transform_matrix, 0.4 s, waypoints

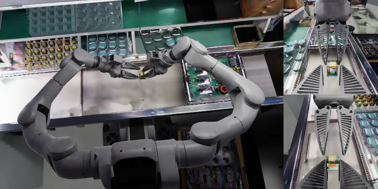R 466 -75 149, 4 57 -82, 100 -7 0, 30. L 472 -36 155, -6 -82 -58, -100 7 0, 44. Camera -28 -30 1252, 32 -2 -95, -10 -100 -2
right matrix: 0.053 0.998 0.039 0.466 0.819 -0.066 0.570 -0.075 0.571 0.002 -0.821 0.149; gripper: 0.030
left matrix: -0.039 -0.998 -0.056 0.472 -0.574 0.069 -0.816 -0.036 0.818 0.000 -0.576 0.155; gripper: 0.044

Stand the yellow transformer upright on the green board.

right matrix: 0.119 0.989 0.088 0.467 0.812 -0.148 0.564 -0.092 0.571 0.004 -0.821 0.152; gripper: 0.024
left matrix: -0.037 -0.998 -0.049 0.472 -0.572 0.061 -0.818 -0.024 0.820 -0.002 -0.573 0.162; gripper: 0.046
